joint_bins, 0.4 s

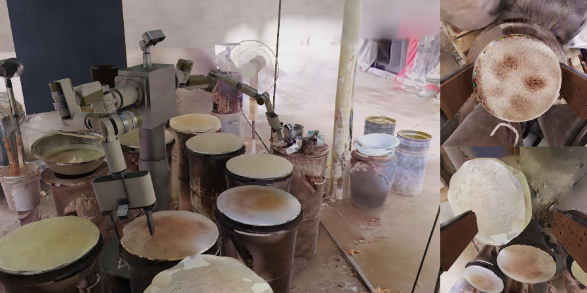R joints 13 20 -40 -89 -94 -135, 461 -900 338, 17 5 -98, -95 -26 -18, 83. L joints 23 15 -79 -74 52 -44, 513 776 90, 28 18 -94, 54 -84 0, 84. Camera 985 -1676 916, -32 88 -34, 94 34 0

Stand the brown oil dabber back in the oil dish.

128 128 128 128 128 128 255 118 123 121 127 138 129 255
